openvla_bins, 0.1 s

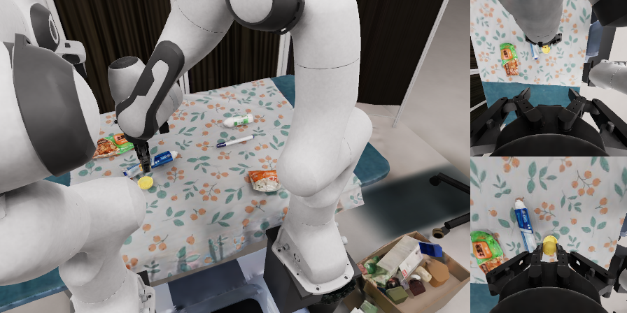R -271 21 1019, -3 74 67, 39 63 -67, 28. L -399 -79 817, 0 73 69, 38 63 -67, 85. Camera 811, 0 -73 -69

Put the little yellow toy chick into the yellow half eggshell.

126 130 129 128 128 128 1 128 128 128 128 128 128 255
